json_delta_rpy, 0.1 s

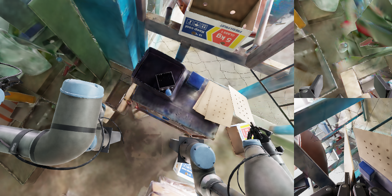R 197 -592 782, 90 24 -38, -44 45 -78, 4. L 220 704 887, 34 9 -94, 72 -67 19, 88. Camera 80 -9 1626, 22 3 -97, 12 -99 0

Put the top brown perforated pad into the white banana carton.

{"right": {"position": {"x": -8.8, "y": 9.9, "z": 10.6}, "rotation": {"roll": 5.5, "pitch": 1.4, "yaw": -2.6}, "grip": 0.00}}
